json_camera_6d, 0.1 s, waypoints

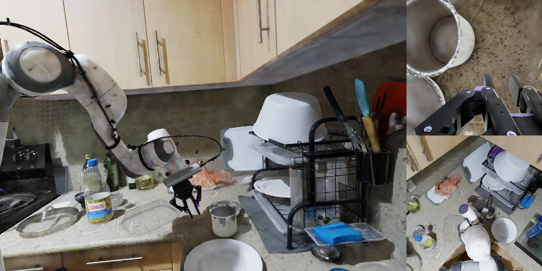R -34 298 826, 42 91 -1, -86 40 -30, 26. Camera 457, -8 -99 -12
{"arm": {"position": [-0.034, 0.298, 0.826], "rotation": [0.271, -0.137, -0.953, -0.864, 0.402, -0.303], "gripper": 0.026}}

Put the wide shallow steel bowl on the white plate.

{"arm": {"position": [0.009, 0.303, 0.877], "rotation": [0.498, -0.028, -0.867, -0.809, 0.344, -0.476], "gripper": 0.026}}
